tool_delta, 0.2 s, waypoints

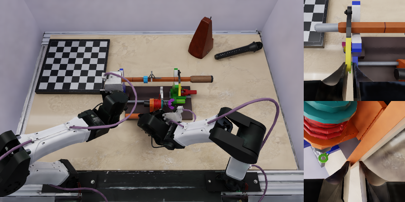R -46 914 418, -23 59 77, 33 79 -51, 15. L -144 816 470, -2 39 92, 100 1 2, 7. Camera 957, -1 88 48, 100 1 0

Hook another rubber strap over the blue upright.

R501503504498501499499 L496500497498499501493
